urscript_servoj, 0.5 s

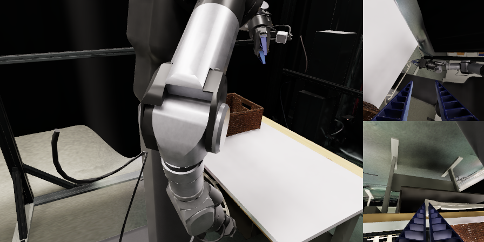R joints 28 -37 45 -76 -43 -23 68, 59 -215 -32, 55 27 -79, -37 93 6, 8. L joints -78 41 -45 -32 125 106 111, 411 91 403, -34 -79 -51, -36 -39 85, 44. Camera -300 -676 594, 37 82 -43, 91 -41 0
servoj([0.4951, -0.6450, 0.7868, -1.3306, -0.7429, -0.3957, 1.1914]) # right
rq_move(236) # right
servoj([-1.3636, 0.7226, -0.7841, -0.5647, 2.1842, 1.8502, 1.9291]) # left
rq_move(147) # left

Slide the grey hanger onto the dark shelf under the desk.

servoj([0.1971, -0.3659, 0.9418, -0.5630, -0.6738, -0.9369, 1.4396]) # right
rq_move(255) # right
rq_move(144) # left
